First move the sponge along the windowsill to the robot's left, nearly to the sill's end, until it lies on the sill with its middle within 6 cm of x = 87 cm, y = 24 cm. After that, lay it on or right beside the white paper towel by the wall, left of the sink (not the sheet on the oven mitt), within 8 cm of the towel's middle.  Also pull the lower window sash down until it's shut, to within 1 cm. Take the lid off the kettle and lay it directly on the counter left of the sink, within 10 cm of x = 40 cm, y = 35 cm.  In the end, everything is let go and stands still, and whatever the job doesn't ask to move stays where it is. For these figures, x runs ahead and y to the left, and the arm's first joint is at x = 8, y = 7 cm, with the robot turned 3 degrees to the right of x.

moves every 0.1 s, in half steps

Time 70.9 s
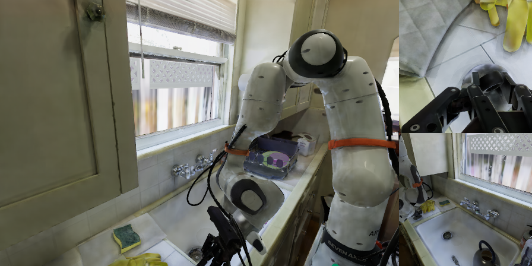C517 R505648363435572477466499594032e570492390

R475506491
R475504493
R481506494
R486506496
R494506497
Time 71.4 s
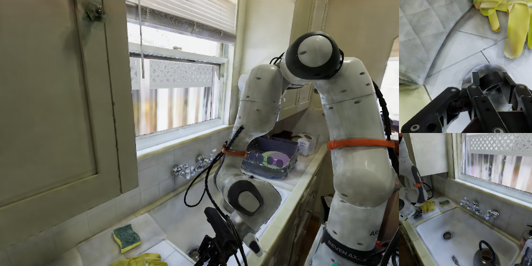C517 R501648362434571476466500594032e569493390

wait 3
R500496502
R500496502
R500496502
R502496502
R502496502
R502496502
R502496502
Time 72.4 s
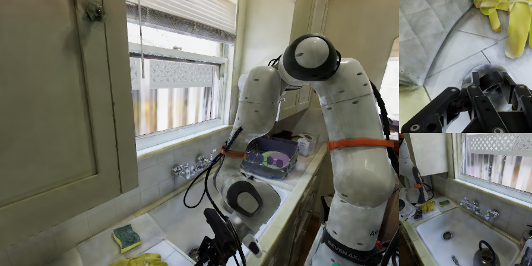C517 R501649362434571476466500594032e568494391

R502496502500500500530
R502496502500500500530
R502496502500500500530
R502496500500500500522
R502498500500500500514
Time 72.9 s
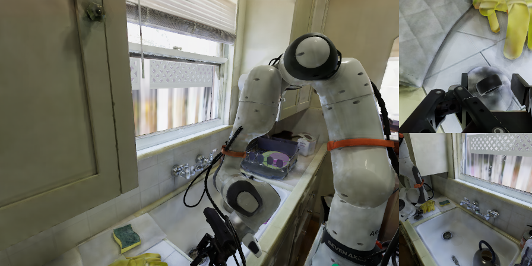C517 R501648362433571476466500594059e568493391

R504500498500500500505
R504500498
R504500498
hold
hold
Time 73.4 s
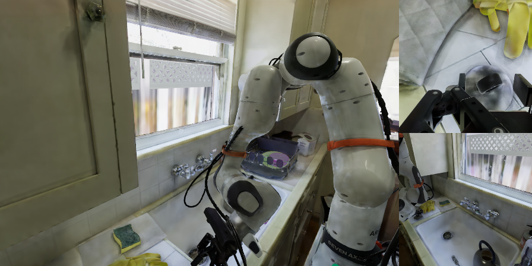C517 R501648362434571476466500594062e569493390

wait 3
R518480504
R535460510
R550432518
R561410526
R563388530
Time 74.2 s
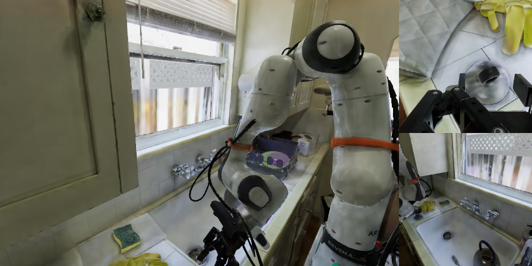C517 R507641363434571475466501594062e578487382

R565374530
R559372527
R553374527
R534402520505504505500
R519432510503502504500e621506400
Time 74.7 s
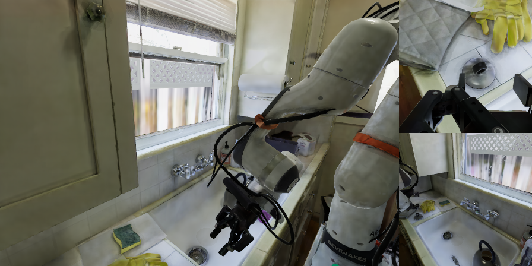C517 R516623368434572477466499594062e604479351

R510464501e568506456
R506486497
R501498494494500499500
R499502492492498497500
R497502492494498497500
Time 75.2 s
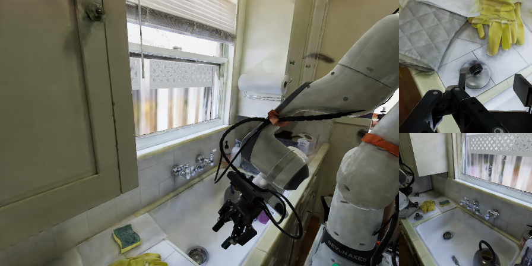C517 R517620368433571478467498594062e612480345

R497504492
R497504494
R497504496
R496502498
R494500499
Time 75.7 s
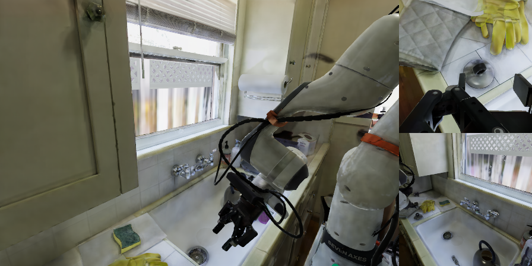C517 R518620367434571476466500594062e612480346

R494498501
R496498502
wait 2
R502500504
R502500504
R502500504
R502500504
hold
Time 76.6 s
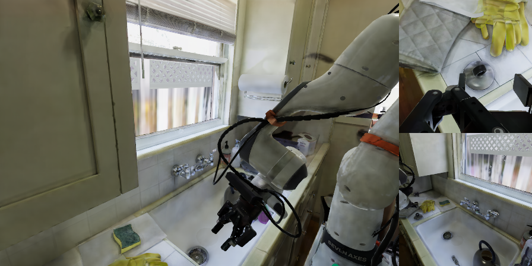C517 R517620367434571476466500594062e611479346

hold
hold
hold
hold
hold
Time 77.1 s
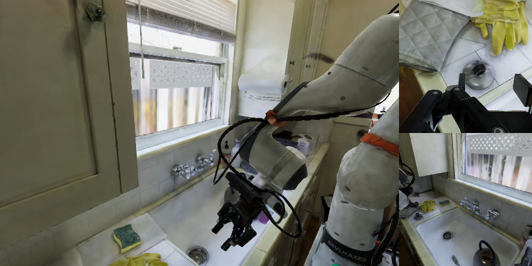C517 R517620367434571476466500594062e611479346

hold
hold
hold
hold
hold
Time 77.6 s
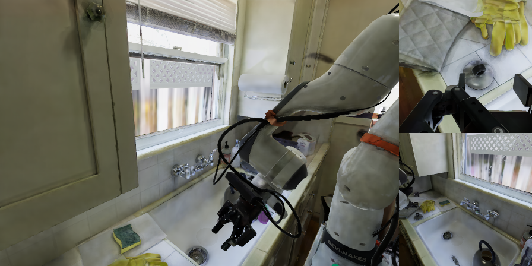C517 R517620367434571476466500594062e611479346

done
